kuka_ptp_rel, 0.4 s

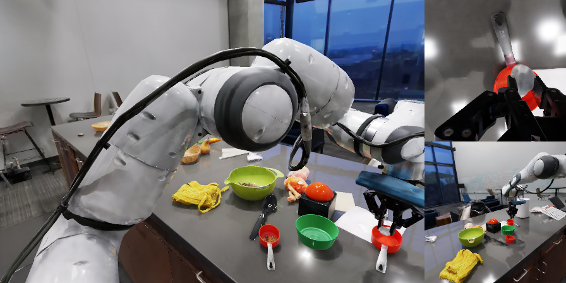R joints -23 36 -1 -84 3 120 -15, 657 -279 81, 1 3 -100, 18 98 3, 25. Camera -34 -334 537, 66 68 -32, 71 -71 -6

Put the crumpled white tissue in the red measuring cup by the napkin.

PTP_REL {A1 -0.17, A2 1.31, A3 1.32, A4 2.26, A5 -1.22, A6 -0.84, A7 -6.53}
GRIP(0.2)
